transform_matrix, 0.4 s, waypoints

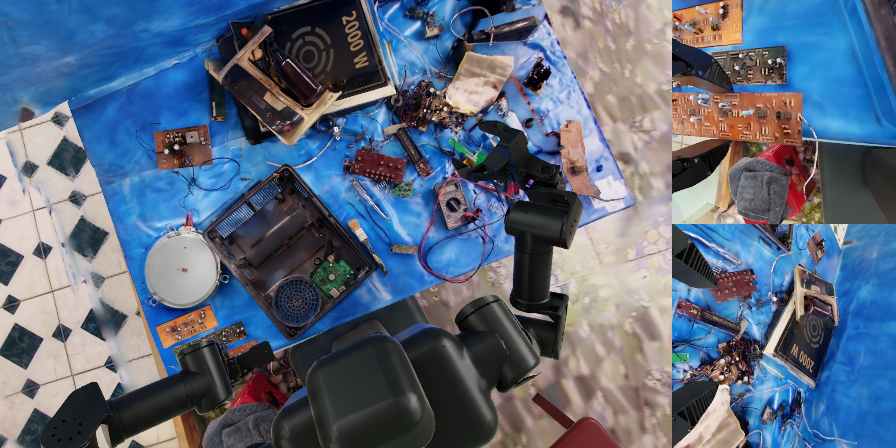R 358 -445 205, 75 30 -59, 37 -93 -1, 94. L 170 309 30, 1 13 -99, -99 12 0, 53. Camera 245 -57 1401, 7 -4 -100, -49 -87 0
right matrix: 0.554 0.371 0.745 0.358 0.215 -0.928 0.303 -0.445 0.804 -0.008 -0.594 0.205; gripper: 0.094
left matrix: -0.116 -0.993 0.012 0.170 -0.984 0.117 0.133 0.309 -0.133 0.004 -0.991 0.030; gripper: 0.053

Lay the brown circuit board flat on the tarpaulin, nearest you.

left matrix: -0.115 -0.993 0.013 0.170 -0.985 0.115 0.130 0.307 -0.130 0.002 -0.991 0.017; gripper: 0.049
